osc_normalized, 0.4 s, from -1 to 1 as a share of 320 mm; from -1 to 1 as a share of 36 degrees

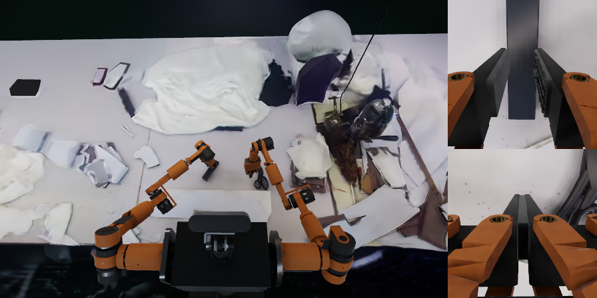R 534 -148 50, 0 1 -100, 22 -97 -1, 0. L 592 91 66, 16 -9 -98, -51 -86 0, 21. Camera -143 -28 1472, 52 2 -85, 0 -100 -2

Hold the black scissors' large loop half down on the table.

[-0.002, -0.032, 0.007, -0.008, 0.013, 0.064, 0.45, 0.000, 0.000, 0.000, 0.000, 0.000, 0.000, 0.37]
